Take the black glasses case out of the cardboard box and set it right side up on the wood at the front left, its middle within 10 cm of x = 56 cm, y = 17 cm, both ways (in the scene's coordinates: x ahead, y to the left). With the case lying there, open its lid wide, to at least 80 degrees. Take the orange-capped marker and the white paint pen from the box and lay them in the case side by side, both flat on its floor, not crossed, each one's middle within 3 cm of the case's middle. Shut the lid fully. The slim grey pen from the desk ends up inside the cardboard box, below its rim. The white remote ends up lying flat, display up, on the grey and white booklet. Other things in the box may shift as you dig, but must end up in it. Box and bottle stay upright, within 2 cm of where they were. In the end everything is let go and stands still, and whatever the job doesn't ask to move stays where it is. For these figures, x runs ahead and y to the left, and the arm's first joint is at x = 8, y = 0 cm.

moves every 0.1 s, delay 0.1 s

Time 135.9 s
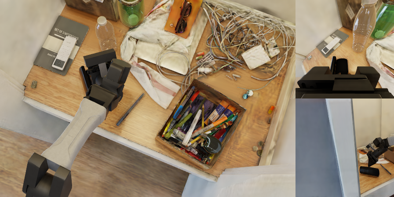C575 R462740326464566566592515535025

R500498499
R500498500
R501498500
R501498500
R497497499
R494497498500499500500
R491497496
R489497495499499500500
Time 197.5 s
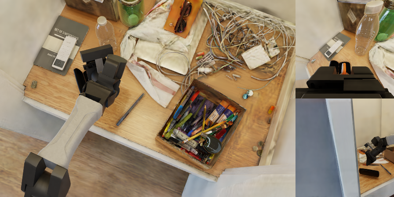C575 R458737328462565566592519535010

R501497500
R500497500
R500497500
R500497500
R500497500
R499505502
R499514504
R499521505
R499527506500501501491
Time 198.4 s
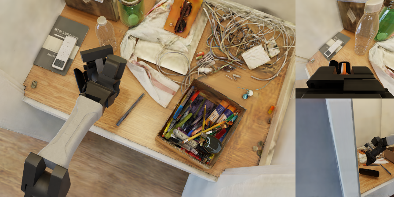C575 R459737329463565567592518534010

R499529505
R498531504
R497530503
R496527503498501501491
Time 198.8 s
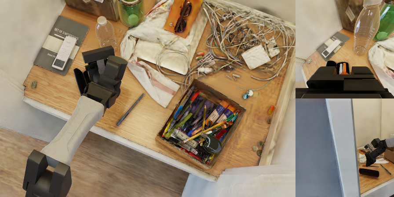C575 R459742330463564567592518534010

R496524503
R495524502
R495525501
R494526501
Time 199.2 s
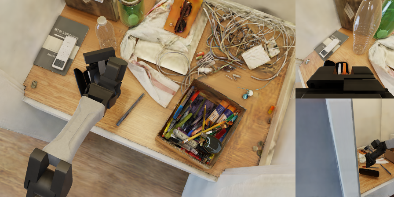C575 R459744330464564568593517533010

R494524501
R495521501
R494518500
R494516500
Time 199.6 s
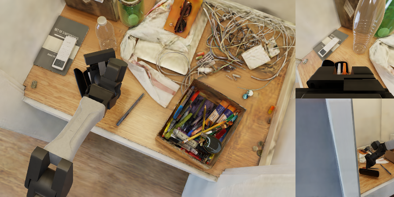C575 R459746331464564568593517533010

R495516500
R494515500
R495514499
R496511499
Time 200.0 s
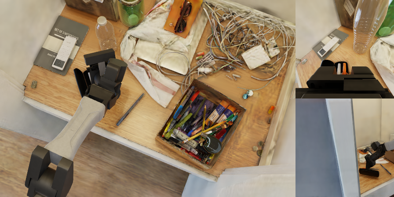C575 R459748331464564567593518533010

R499505500
hold
R502497501
R502497501
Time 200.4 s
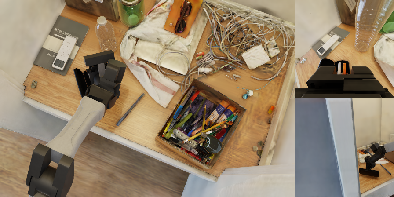C575 R457751330463565566592520533010

R501497501
R501497501
R501497500
R501497500
R501497500
R501497500
R501498500
R501498500
R501498500
R501498500
R500498500
R500498500
R500498500
R500498500500500500514
R500498500500500500510
R500498501500500500509
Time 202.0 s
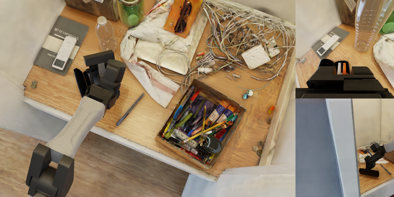C575 R458751330463565566593519533024

R500498500500500500495
R500498500
R500498500
hold
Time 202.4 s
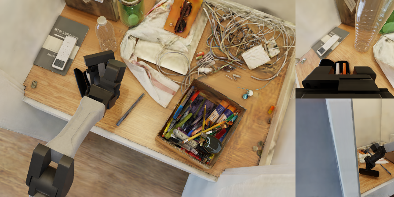C575 R458751330463565566593519533017

hold
R494489492496499504500
R488479484492498508500
R487461479492498512500
R487445478494498514500
R496431488502501512500
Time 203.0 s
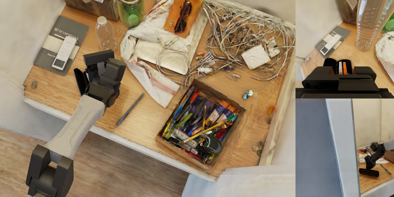C575 R455748328459567562591526532017

R506418499509503509500
R496425500511504507495
R480437496509503507495
R462459488505500507491
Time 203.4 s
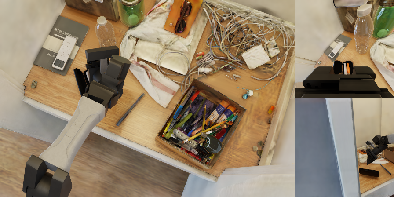C575 R457728325458561567591531528009

R452476488503498507500
R456487492503496506500
R460499491501496505496
R466505489501496504495
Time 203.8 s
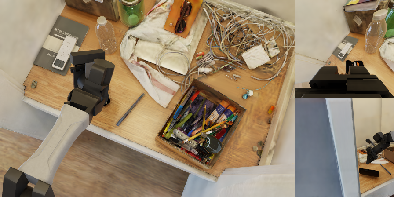C575 R443726321453560565588537529000

R475502489501497503500
R484505494502498502500
R491506500504498501500
R495508501504499501500
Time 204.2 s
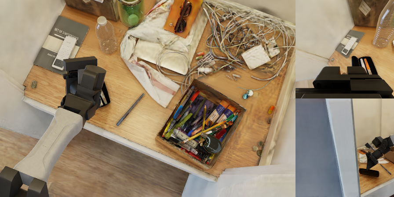C575 R438733316451561562587541529000

R495504502504499501500
R496505503504499501500
R497506503503498501500
R497509503503498501500
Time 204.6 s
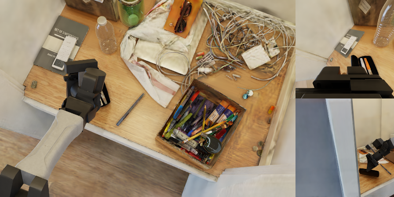C575 R438735317451560564587540529000

R496511502502498502500
R496515501
R496518499
R496521498499498502500
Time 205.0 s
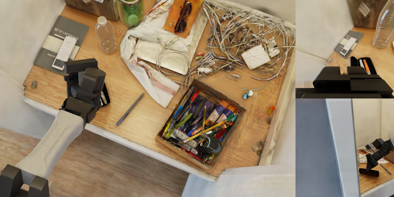C575 R439735318452559565587538530000

R495522497499498503500
R495521497498498503500
R495519497498498503500
R495517497498498503500
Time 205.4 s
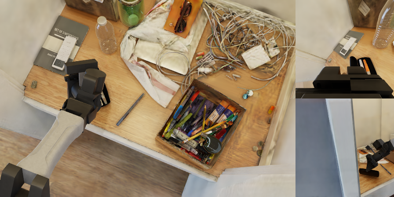C575 R439736318452559565587538530000

R495515497499498503500
R496514497499498503500
R496513497498498502500
R497510497
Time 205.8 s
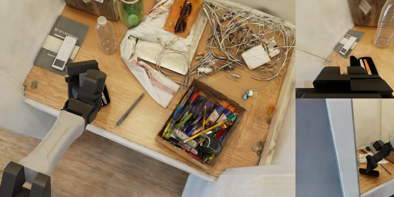C575 R438738318451558565587539531000

R498504499
hold
R500498500
hold
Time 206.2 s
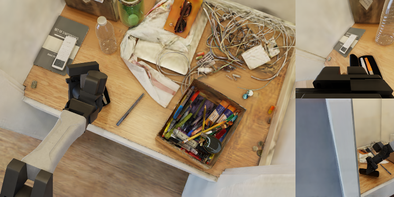C575 R438740317449559563586541531000

hold
hold
hold
hold
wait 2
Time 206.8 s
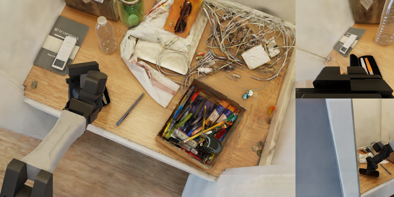C575 R438740317449559563586541531000

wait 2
R505498501501502500500
R511498503
R514498504501503500500
R516497506502503500500
R518497508502504499500
R517498508502503499500
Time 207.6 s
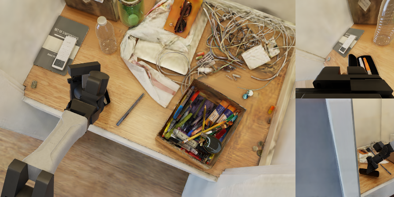C575 R440740318451558565587540530000

R517500508502503499500
R517501508501503500500
R518502508501504500500
R518502507501504499500
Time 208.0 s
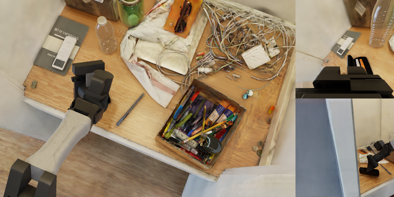C575 R443739319452557567587539530000

R519502507501504499500
R520502508501504499500
R523503509502504499500
R525504509501505499500
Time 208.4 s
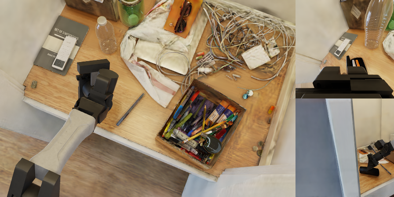C575 R448738321454556569588538528000

R524506509501505499500
R523507509501504499500
R520508508501504499500
R515506506501503500500
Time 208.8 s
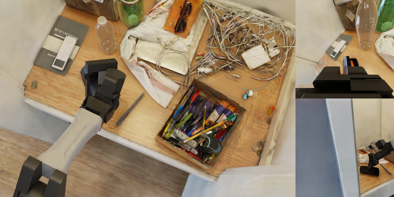C575 R453739323456556571589537526000

R513506505
R513504507501503499500
R513504508
R514504508501503499500
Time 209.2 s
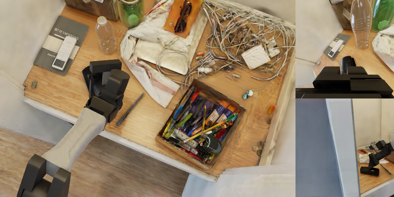C575 R455741324457556571589538524000

R515506507501503499500
R513505506
R511504504
R509502505
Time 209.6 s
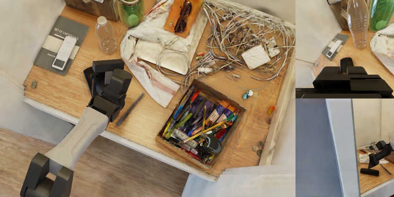C575 R457743324458556571590538524000

R508500505
R508501505
R508501504
R507501503
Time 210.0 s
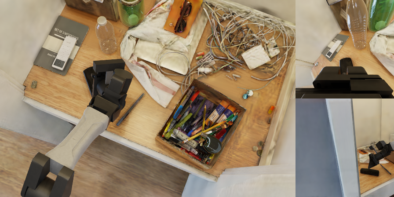C575 R458743325458555572590537524000

R506501502
R504500502
R502500503
R501499502
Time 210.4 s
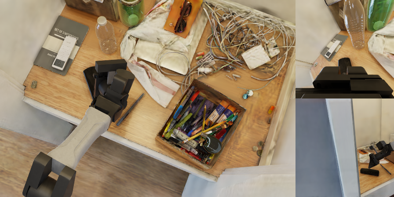C575 R459743325459555572590537523000

R501500502
hold
hold
hold
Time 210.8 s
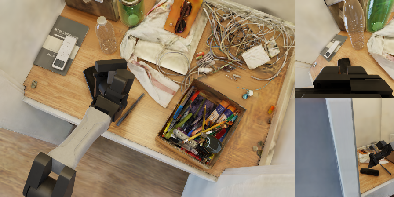C575 R459743325459555573590536523000

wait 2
R506494501498506498500
R514488502497513495500
R520480499498518493514
R523472496500520490505
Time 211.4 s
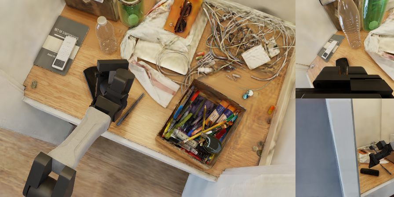C575 R463744326468559574593534513001

R523469486500522490507
R524465481501522489500
R525466476501523489514
R526471473501523489508
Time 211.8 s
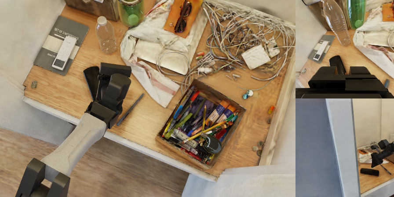C575 R468743320488565575596527492009

R527477470499524489514
R528481468499525489508
R525482468499523490510
R521482468499521491500
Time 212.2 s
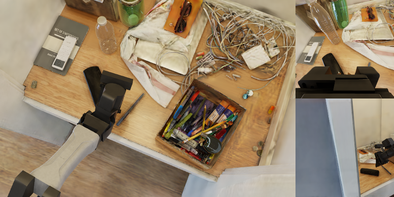C575 R473742312507568573595518473024

R517482471500519492500
R513482472500517492500
R511485474500516493500
R510487476500515493500
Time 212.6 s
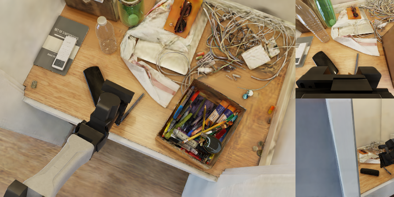C575 R477743304524571566589511456027

R508488480500513494500
R507489483500511494500
R506487487501510495500
R505486489502509495500
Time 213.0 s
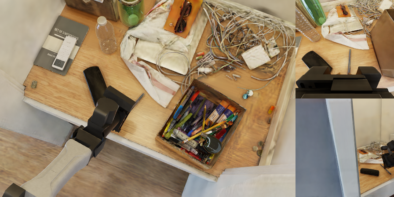C575 R481745298535572560583505445027

R504486489502508495500
R502486490502507495500
R501486490502507495500
R499485494502504496500
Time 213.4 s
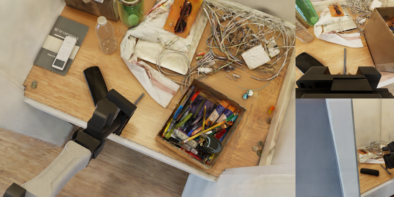C575 R483747295543572555578501438027

R497483496503502497500
R497482498503501498500
R496482498503500498500
R495483498503499498500
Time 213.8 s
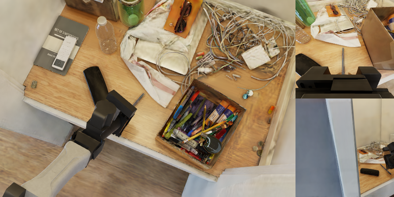C575 R484747294546571553576499435027

R495483498503499498500
R496484499503499498500
R497489501
R499496500
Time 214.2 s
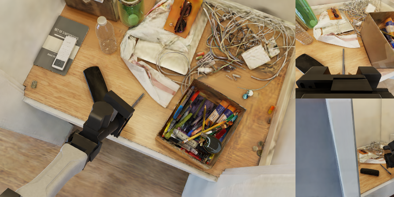C575 R483743294547569555577500436027

R499503498
R499505497
R499504498
R500502499
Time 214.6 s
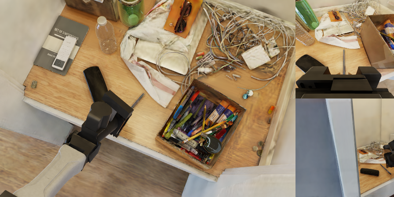C575 R483742294547568556577500436027

R500502499
R500502499
R500502499
R500502499
R500502499
R500502499
R500502499
R500502499
R500502499
R500502499
R500502499
hold
R503510503
R505516506
R507520508
R508521509
R508516511501499499500
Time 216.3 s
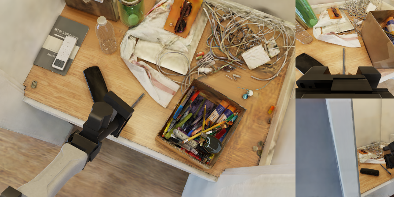C575 R483746294546570554577499436027

R509508514503498498500
R510504516504498498500
R510501515504498498500
R509502514504499498500
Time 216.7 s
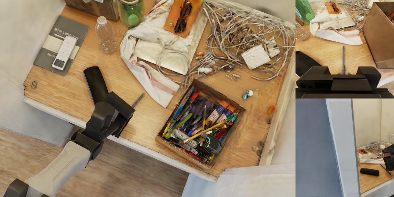C575 R483751295546571554577499436027

R509504513503499498500
R509506513503499498500
R508505511503499499500
R507502510503499499500
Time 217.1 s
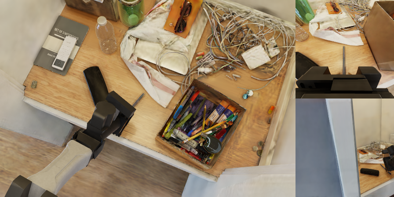C575 R484752295546570554577499436027

R507499510503499499500
R507499510503499499500
R507499510503499499500
R507499510503499499500
R506499508503499499500
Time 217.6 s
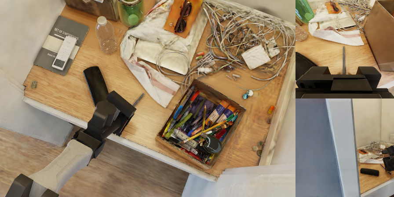C575 R484753297546570555577499436027

R503500505
R501500503
hold
hold
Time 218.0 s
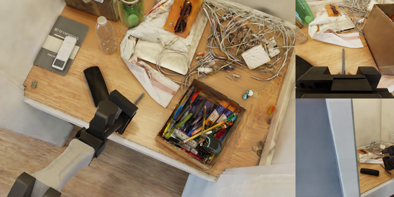C575 R486753298547568556577499436027

hold
hold
hold
R499500500499500500472
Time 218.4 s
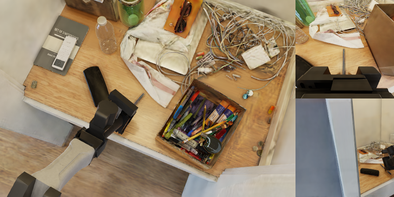C575 R486752298547568556577500436027

R499501499499500500472
R500501499499500500486
R499501498499500500493
R499502498499500500493
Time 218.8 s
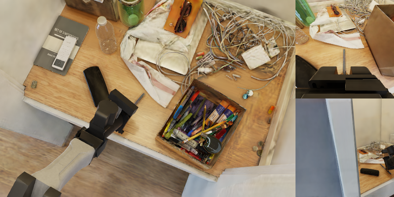C575 R486752298547568557577500437007

R499501498499500500493
R495497490495500503493
R490492482490500505493
R490479480490500505493
R491466479491499505493
R499452479493500504493
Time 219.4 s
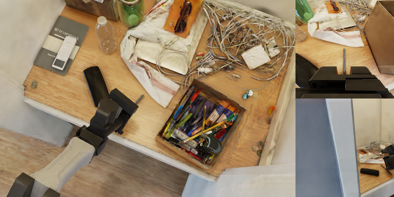C575 R485752296545573552577498437007

R509440482496501503493
R521434483498503503493
R526435481497504503493
R529440479496504504493
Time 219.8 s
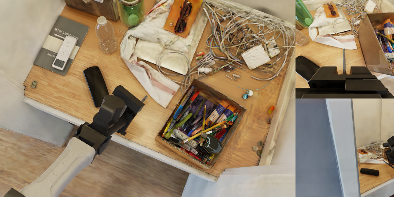C575 R492735293545575548575498434007

R529445478496504505493
R533452481497504505493
R537461485498505504493
R537479487497505504493
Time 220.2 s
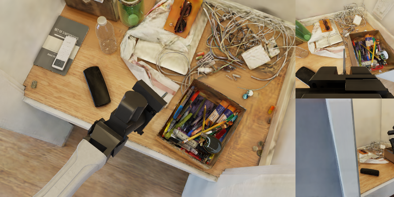C575 R508714292549572549571499429007

R532498487496504505493
R526507487495503506493
R525511487495503506493
R525507489496503505493
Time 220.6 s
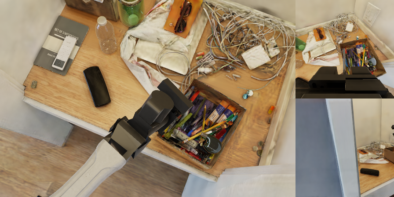C575 R520711290552572546567500426007

R522506490496503504493
R517506491496502504493
R510509491496501505493
R505512491496501506493
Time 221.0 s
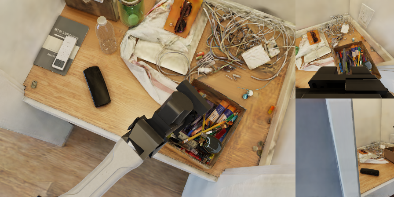C575 R530711289553572544564500423007

R502513490496501506493
R502512491496501506493
R502511491496501505493
R502510492496501505493
